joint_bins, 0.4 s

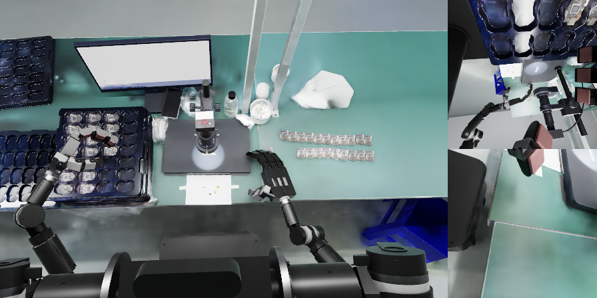R joints 104 -72 -136 -59 66 -27 -14, 410 -212 38, 34 93 -16, 68 -36 -63, 117, tips -37 85 166, 68 209 226, 67 236 200, 63 257 170. L joints 80 85 62 106 118 59 -6, 459 359 331, 25 -88 40, -61 18 77, 86, tips -26 -96 161, 0 -184 190, -5 -210 167, -5 -228 136. Camera 60 -48 1466, 34 -2 -94, -4 -100 1

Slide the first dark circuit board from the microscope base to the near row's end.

126 127 132 129 130 126 125 255 128 128 128 128 128 128 128 128 128 128 128 128 128 128 128 128 128 128 128 180 128 128 128 128 128 128 128 128 128 128 128 128
